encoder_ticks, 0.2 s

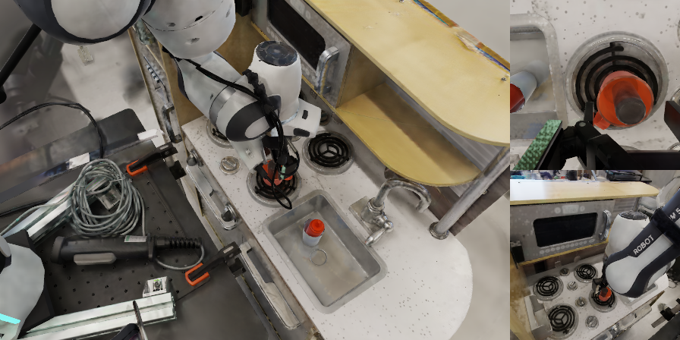R joints 5 48 0 -117 -5 166 9, 559 53 75, 1 0 -100, -1 100 0, 70. Camera 266 -373 883, 26 46 -85, 87 -50 0
2104,2599,2048,720,1993,3940,2152,70

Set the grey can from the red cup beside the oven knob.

2102,2597,2050,719,1994,3937,2150,66
